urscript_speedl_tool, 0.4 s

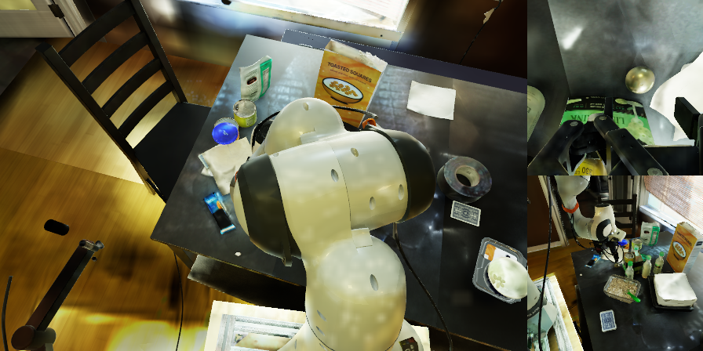R 15 939 477, 2 98 18, -93 -5 37, 60. Camera 1035, 0 89 46, 100 0 0

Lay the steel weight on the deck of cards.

speedl(in_tool([0.000, 0.007, 0.026, 0.01, -0.01, 0.01]), a=5)
rq_move(81)
